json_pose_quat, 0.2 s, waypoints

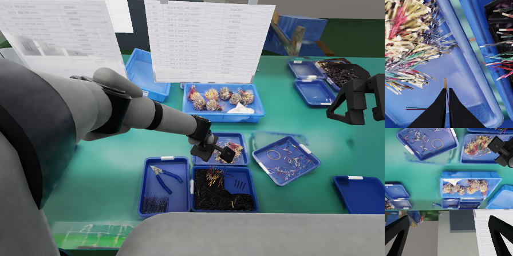R 319 -242 411, 54 4 -84, -3 100 2, 89. L 487 6 21, 13 -7 -99, -87 48 -14, 3. Base. Camera 62 58 644, 68 0 -74, 1 -100 1
{"right": {"position": [0.319, -0.242, 0.411], "rotation": [0.281, -0.011, 0.960, 0.015], "gripper": 0.089}, "left": {"position": [0.487, 0.006, 0.021], "rotation": [0.038, -0.508, 0.858, -0.061], "gripper": 0.003}, "base": [0.000, 0.000, 0.000]}

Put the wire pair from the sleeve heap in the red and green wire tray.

{"right": {"position": [0.319, -0.242, 0.410], "rotation": [0.281, -0.011, 0.960, 0.013], "gripper": 0.090}, "left": {"position": [0.486, 0.007, 0.018], "gripper": 0.000}}
